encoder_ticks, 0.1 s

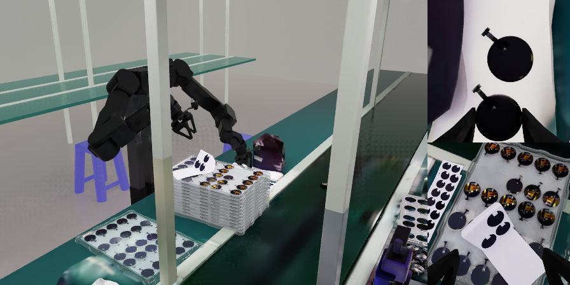R joints -40 49 28 -123 -57 -22 86, 432 -234 334, 56 27 -78, 43 -90 0, 79. L joints 38 -29 -67 88 62 66 -47, 473 203 23, 41 11 -90, 25 -97 -1, 44. Camera 1376 -1470 861, -52 78 -34, 83 56 0
1588,2600,2368,654,1395,1798,3028,79,2478,1721,1285,3052,2755,2803,1514,44

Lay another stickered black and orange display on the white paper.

1557,2602,2385,686,1384,1808,3048,79,2475,1722,1296,3047,2762,2797,1518,37
